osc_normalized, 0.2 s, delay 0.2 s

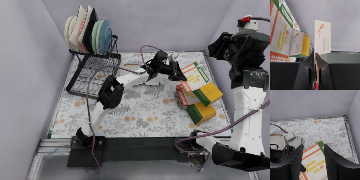R 343 -327 427, 98 4 -20, 2 -99 -13, 39. L 324 -256 209, -7 -98 -20, -23 -18 96, 2. Camera -140 6 849, 52 3 -86, 2 -100 -2

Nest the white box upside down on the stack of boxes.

[-0.001, -0.002, 0.001, 0.000, 0.005, 0.001, 0.16, -0.011, -0.025, -0.020, -0.004, -0.005, -0.031, 0.99]
